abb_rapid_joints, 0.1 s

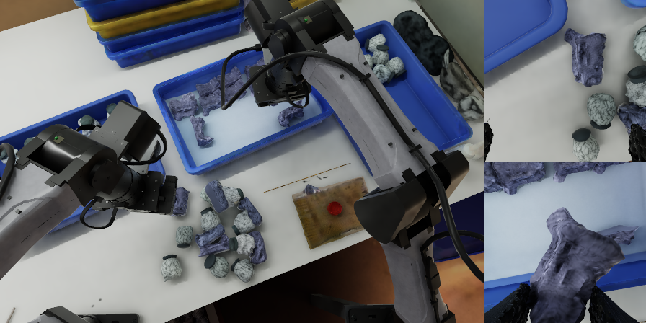R joints 30 137 145 -83 3 18, 445 -67 153, 23 7 -97, 19 -98 -2, 42. L joints -28 88 71 -70 1 -23, 241 181 129, 4 -4 -100, -10 -99 3, 93. Camera 103 2 702, 35 -1 -94, -2 -100 0
T_ROB_R: MoveAbsJ [29.5,137.2,144.7,-83.5,3.3,18.0], vmax, fine, tool0;
T_ROB_R: g_MoveTo 42.4;
T_ROB_L: MoveAbsJ [-27.9,87.6,71.0,-70.1,1.0,-23.0], vmax, fine, tool0;
T_ROB_L: g_MoveTo 92.8;

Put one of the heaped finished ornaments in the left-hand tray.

T_ROB_R: g_MoveTo 37.1;
T_ROB_L: MoveAbsJ [-34.2,92.7,77.5,-73.1,-1.4,-34.4], vmax, fine, tool0;
T_ROB_L: g_MoveTo 93.9;
